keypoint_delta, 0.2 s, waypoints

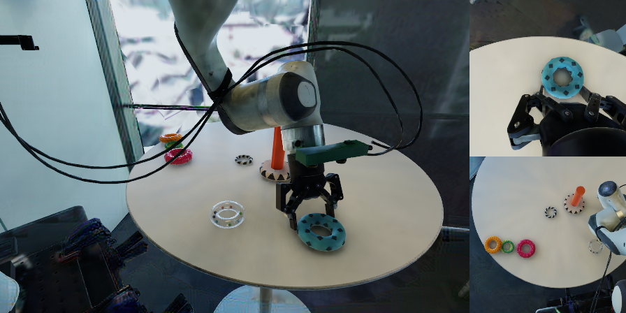R 164 388 414, 11 91 -41, -96 -1 -28, 88. Camera 394, -1 46 89, 100 2 0

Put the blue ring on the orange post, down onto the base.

R501501498500501505500503504
